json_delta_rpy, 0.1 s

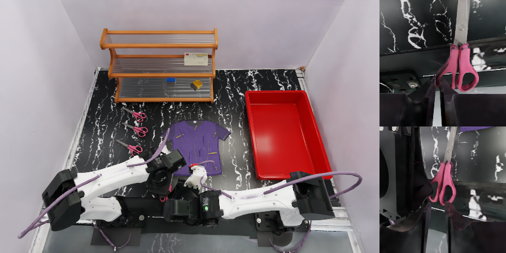R 64 100 116, 63 40 -66, -1 -85 -53, 19. L 80 155 71, 7 1 -100, -17 -98 -2, 6. Camera -142 32 947, 51 2 -86, 2 -100 -1

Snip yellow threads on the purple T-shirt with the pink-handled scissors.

{"right": {"position": {"x": 0.5, "y": -0.7, "z": -0.4}, "rotation": {"roll": -0.2, "pitch": 0.0, "yaw": -0.1}, "grip": 0.21}, "left": {"position": {"x": 0.3, "y": -0.4, "z": 0.6}, "rotation": {"roll": -0.2, "pitch": 0.0, "yaw": 0.0}, "grip": 0.00}}
